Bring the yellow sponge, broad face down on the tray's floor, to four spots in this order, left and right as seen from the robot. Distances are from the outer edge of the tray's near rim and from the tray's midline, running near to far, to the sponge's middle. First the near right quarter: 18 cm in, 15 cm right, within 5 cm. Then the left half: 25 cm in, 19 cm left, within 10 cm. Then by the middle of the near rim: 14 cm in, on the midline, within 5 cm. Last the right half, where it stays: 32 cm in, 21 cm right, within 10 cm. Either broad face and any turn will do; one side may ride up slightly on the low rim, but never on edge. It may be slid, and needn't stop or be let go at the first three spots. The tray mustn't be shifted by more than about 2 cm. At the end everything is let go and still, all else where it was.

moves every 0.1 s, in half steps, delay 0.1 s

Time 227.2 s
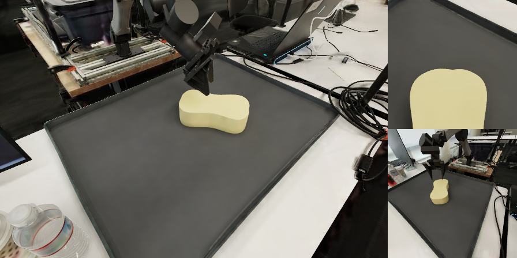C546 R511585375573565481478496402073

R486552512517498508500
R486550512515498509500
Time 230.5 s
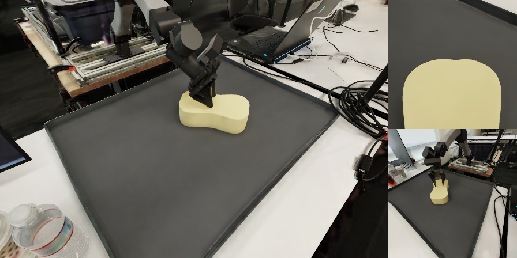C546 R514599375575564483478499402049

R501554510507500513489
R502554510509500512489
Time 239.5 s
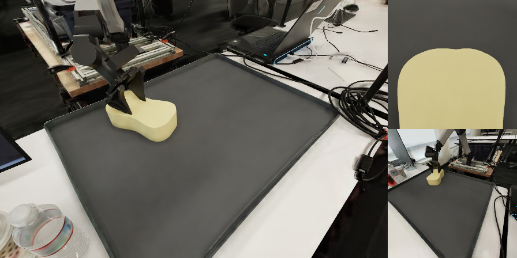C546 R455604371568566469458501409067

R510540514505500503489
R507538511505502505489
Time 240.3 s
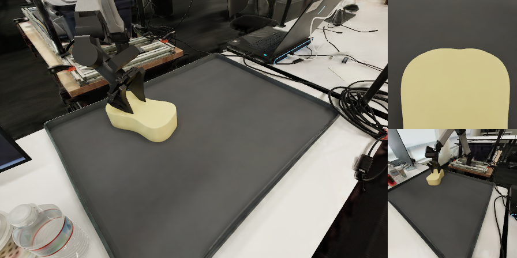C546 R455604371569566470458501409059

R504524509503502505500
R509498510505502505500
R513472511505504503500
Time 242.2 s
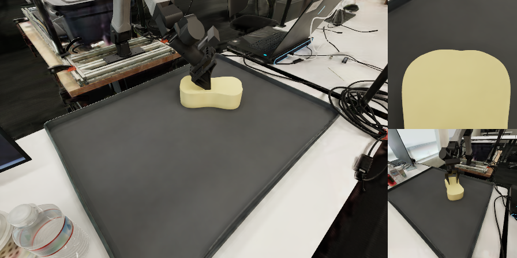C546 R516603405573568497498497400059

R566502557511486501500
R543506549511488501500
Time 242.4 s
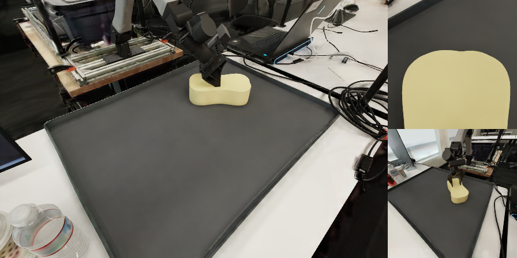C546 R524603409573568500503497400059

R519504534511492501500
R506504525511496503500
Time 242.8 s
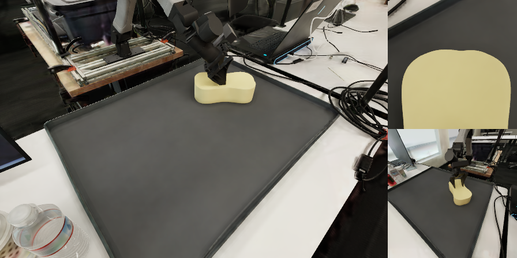C546 R527603411574568501504497400059

R504500524511496501500
R504500524509496502500
R502502522509494502500
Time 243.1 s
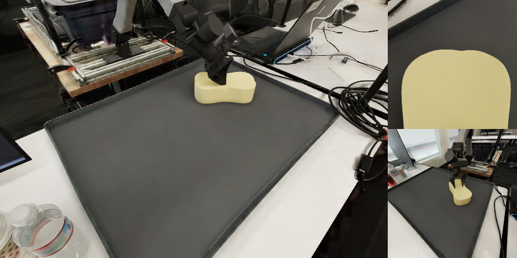C546 R527603411573568501504498400059

R501502520509494502500
R498504517509496502500
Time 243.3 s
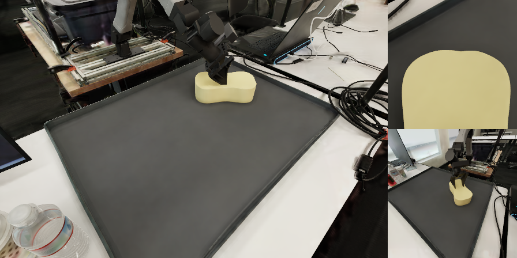C546 R528603412573568502505498400059

R496504516507496502500
R495504514507496502500
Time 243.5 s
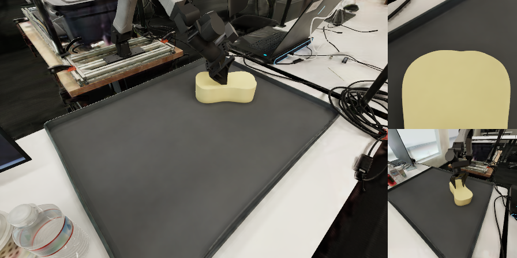C546 R528603412573568503505499400059

R495504514507496502500
R494504508
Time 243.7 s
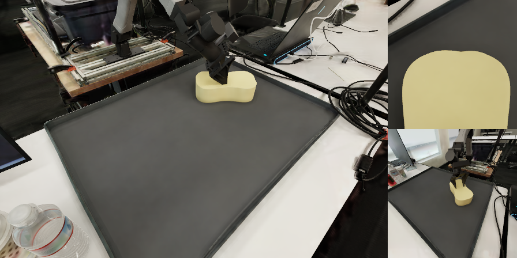C546 R528603413573568504506500400059

R493504504
R494504501
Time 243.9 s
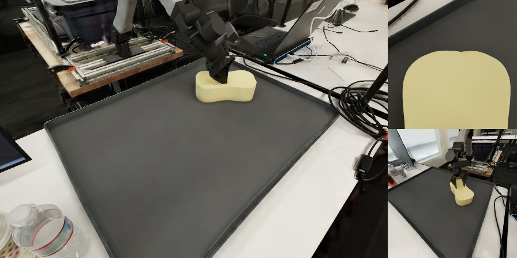C546 R528603414573568506507501400059

R494504500
R493504498
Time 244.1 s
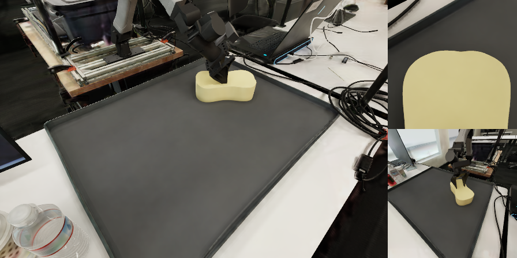C546 R528603414573568506507502400059

R495504497
R495504497
R495504497
R495504497
R495504497
R495504497
R495504497
R483490482495512495500
R472476464491522490500
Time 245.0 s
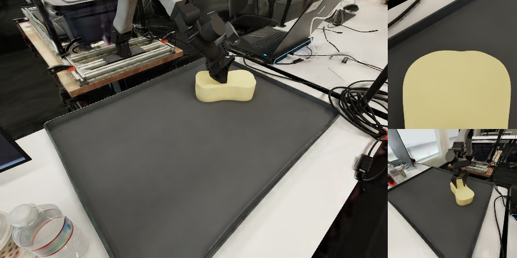C546 R528603414573568507507502400059

R429478458492532492500
R395470452495540495500
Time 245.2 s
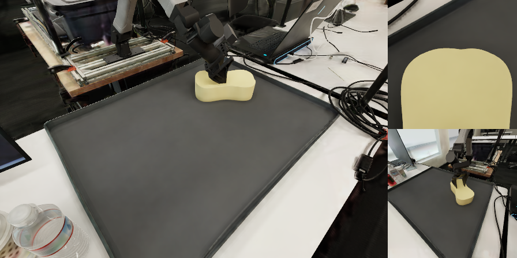C546 R527604415574567506507501400058

R363474442496548499500
R355480432496552501500
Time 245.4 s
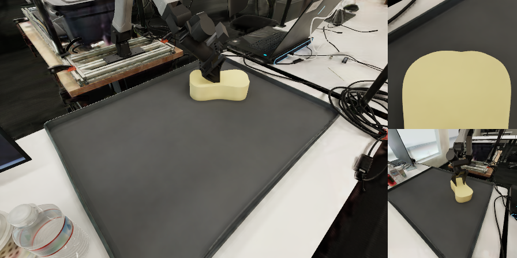C546 R520603415575566503502503400058

R357480425492556500500
R358478421488558501500
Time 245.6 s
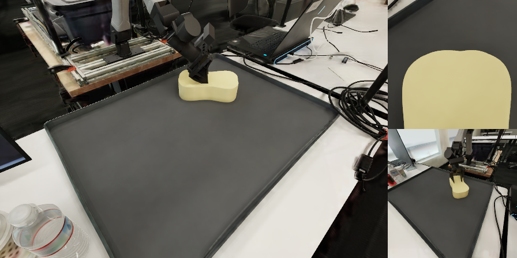C546 R509603414575567499493506400058

R356482421486560502500
R352486420486562503500
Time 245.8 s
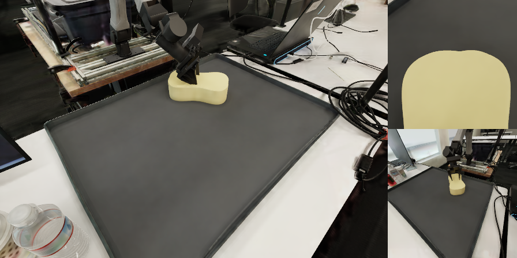C546 R500603412574566493484507402058

R357496431490562509500
R361504441493562512500
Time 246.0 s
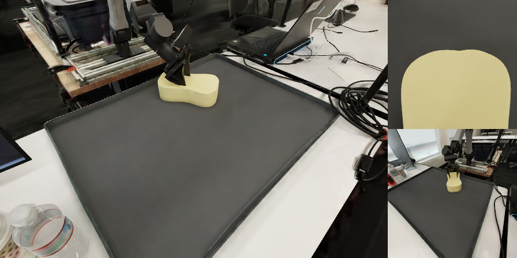C546 R491603409573567486474508404058

R389504421495560514500
R410502399496558516500
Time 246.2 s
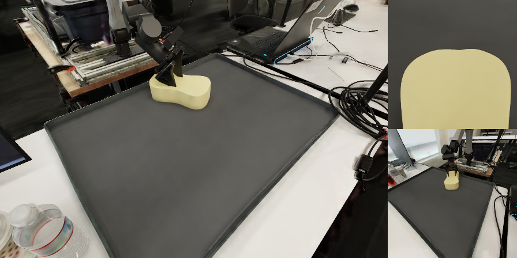C546 R484604408572567480466509406058

R423496361494560516500
R424496330492562518500
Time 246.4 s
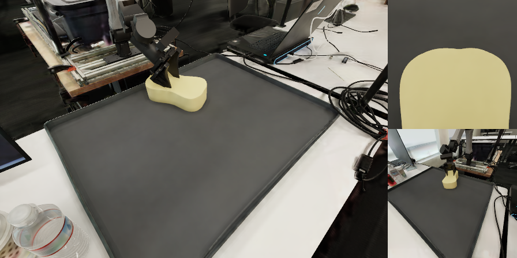C546 R481603405570568478459513410058

R421498305487562520500
R416498290481560523500
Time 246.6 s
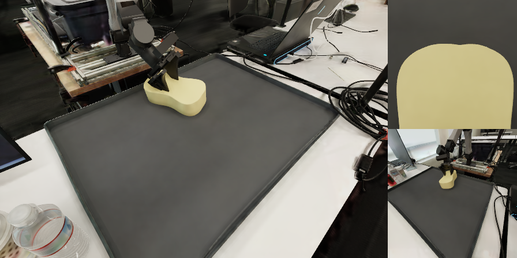C546 R481604398568570478452519414058

R409504288478560526500
R404508287476558529500
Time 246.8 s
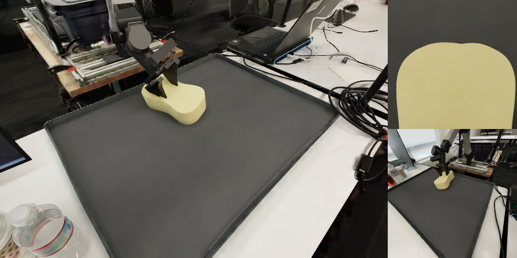C546 R480604388565571475445522419058

R401506284474556529500
R400506278472556530500
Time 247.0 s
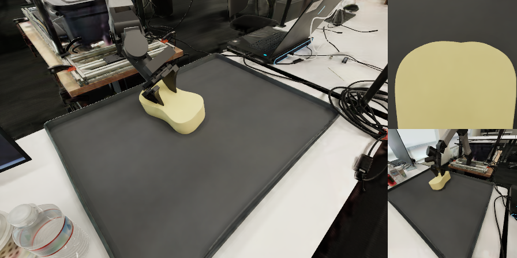C546 R479604378563573473440523424058

R399498274466554527500
R402492277459552525505
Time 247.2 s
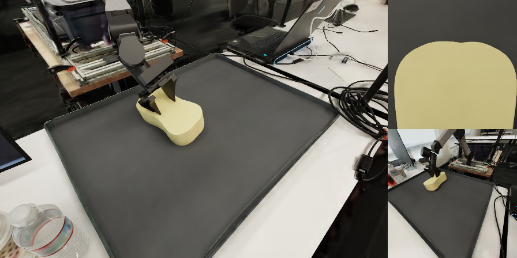C546 R478604366560574469434523428058

R409488304456546522500
R420482331455538518500
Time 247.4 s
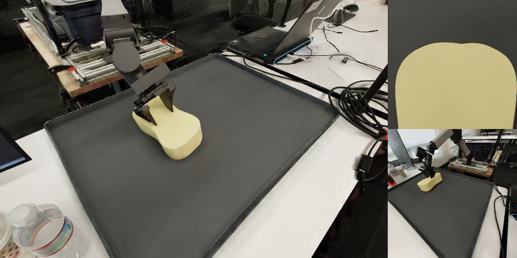C546 R477603352555574461428518433058

R426484372461532516514
R430484396465528517514
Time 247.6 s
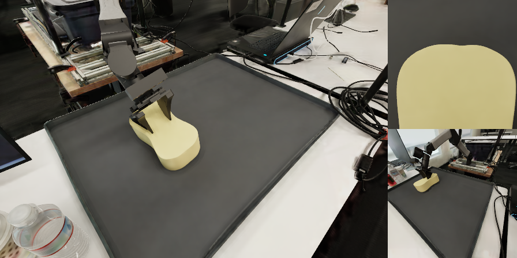C546 R476603348554573458426516435059

R430486413467524517511
R437486421470522514500
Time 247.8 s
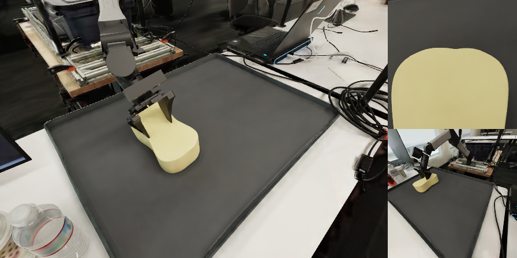C546 R475603345552573455425514436072

R437484423470522514500
R437484423470522514500
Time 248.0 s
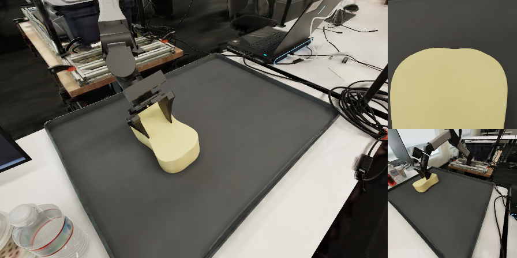C546 R475603345552573455425514436072

R434474445482520517500
R433464474497518519500
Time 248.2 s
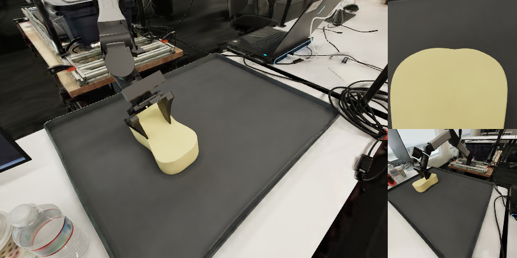C546 R473603343551572453424512437072

R449416480489514513500
R472374487481510507500
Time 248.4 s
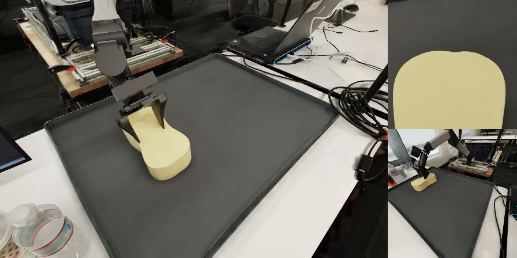C546 R468601340546573449421508440072

R488366511482504503500
R500344531479500497500
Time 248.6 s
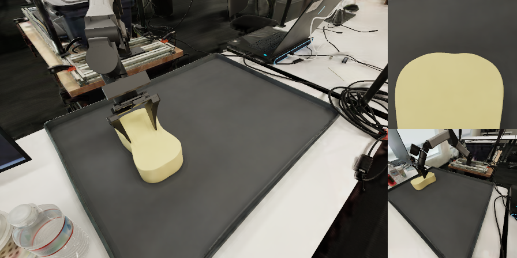C546 R464600339542575448418505442072

R507350529478500495500
R516362521477498491500
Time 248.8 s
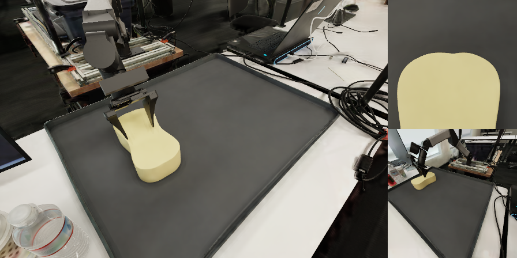C546 R462597341539576448418504443072

R526382504477496489500
R530406503481496490500
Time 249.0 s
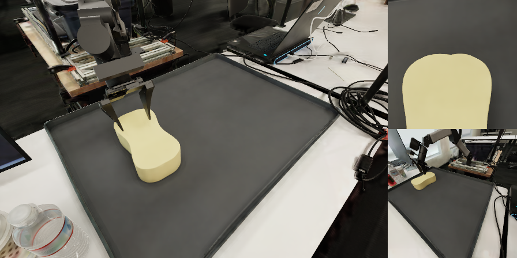C546 R460592342539575447417503444072

R532414504483496490500
R532414504483496490500
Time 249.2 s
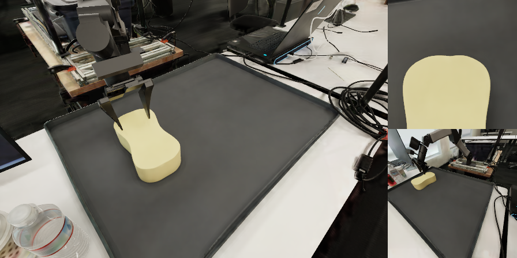C546 R460592342539575446417502444072

R530414505483496490500
R525418502483496492500
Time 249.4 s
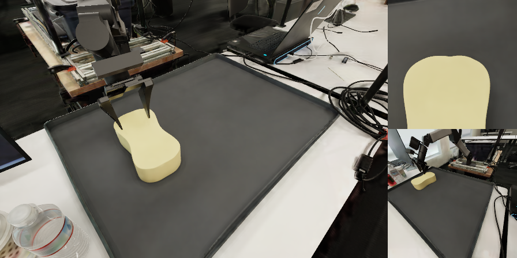C546 R460590342539575446417502444072

R523434500486496493500
R520458499490498494500
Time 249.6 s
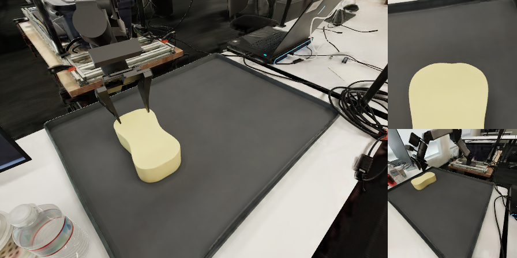C546 R461584342540572443418501443072

R514486497495498495500
R507504494
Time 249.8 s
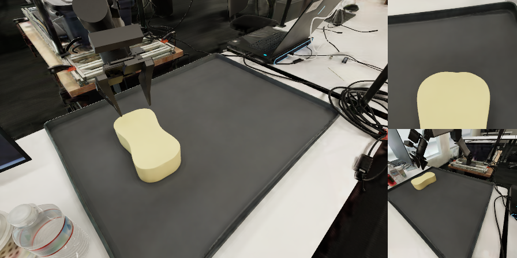C546 R463580343541570441418500443072

R501508496
R500510498
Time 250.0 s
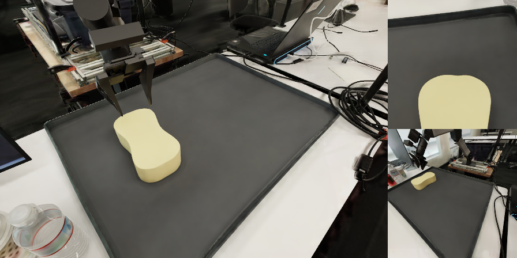C546 R463580342542569440418500443072

R500510498
R500508500
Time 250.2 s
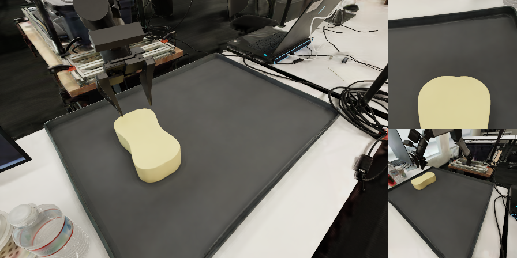C546 R463580342542569440418500443072

R500506500
R500506500
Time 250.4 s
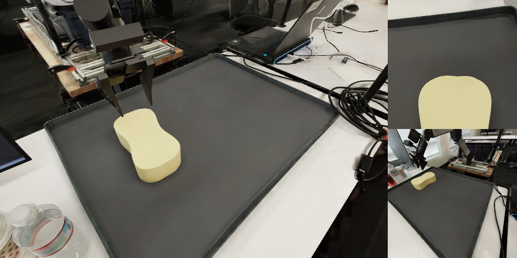C546 R464580342542569441418500442072

R500506500
R500506500
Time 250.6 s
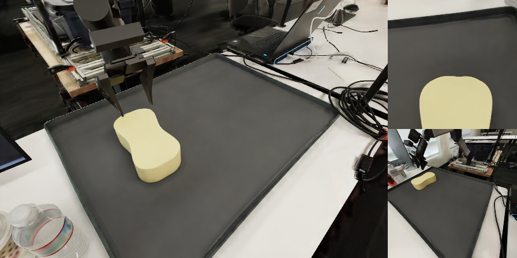C546 R464580342542569441418501442072

R500506500
R500506500
R500506500
R500506500
R500506500
R500506500
R500506500
R500506500
R498506500
R498506500
R498506500
R500504500
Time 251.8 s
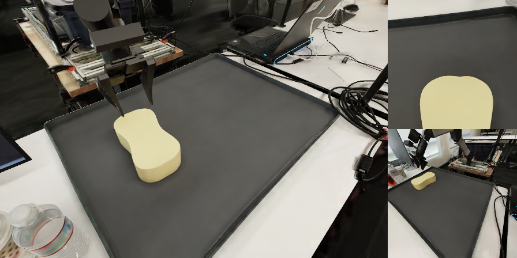C546 R464580342543569441419501442072

hold
hold
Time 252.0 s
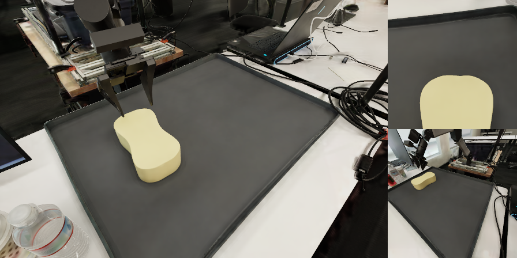C546 R464580342543569441419501442072

hold
hold
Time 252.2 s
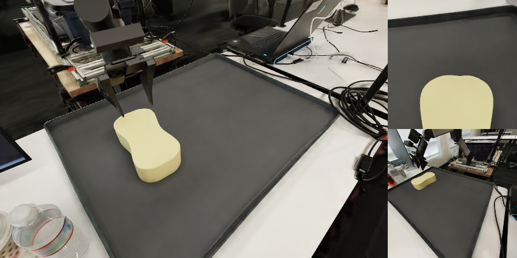C546 R464580342543569441419501442072

done
